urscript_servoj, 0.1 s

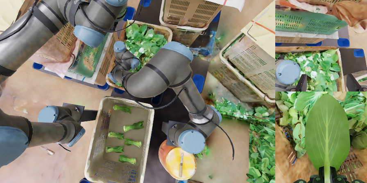R joints -34 -140 -93 -36 102 85, 437 124 526, -15 10 -98, -49 -87 -2, 12. L joints -120 -98 -85 -71 117 -109, 522 71 1025, 45 29 -84, 89 -19 41, 65. Camera 99 -133 1533, 17 8 -98, 16 -99 -6
servoj([-0.5936, -2.4464, -1.6155, -0.6363, 1.7766, 1.4906]) # right
rq_move(221) # right
servoj([-2.0953, -1.7056, -1.4888, -1.2469, 2.0400, -1.9003]) # left
rq_move(65) # left

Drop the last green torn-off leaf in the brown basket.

servoj([-0.7518, -2.5621, -1.5016, -0.6383, 1.6588, 1.3793]) # right
rq_move(254) # right
rq_move(64) # left
